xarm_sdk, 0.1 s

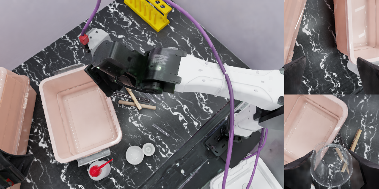R 390 -65 230, 70 20 -68, 18 -98 -10, 54. L 366 269 211, 51 -52 -68, -40 -85 35, 91. Camera 152 6 776, 23 -20 -95, -66 -76 1
right.set_servo_cartesian([389.6, -65.4, 229.9, -171.3, -46.3, 4.2])
right.set_gripper_position(500)
left.set_servo_cartesian([366.1, 269.0, 211.3, 153.1, -40.0, -7.1])
left.set_gripper_position(850)

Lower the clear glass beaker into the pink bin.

right.set_servo_cartesian([402.2, -40.1, 238.6, -171.5, -46.7, 2.9])
right.set_gripper_position(431)
left.set_servo_cartesian([366.1, 269.0, 211.4, 153.1, -40.0, -7.1])
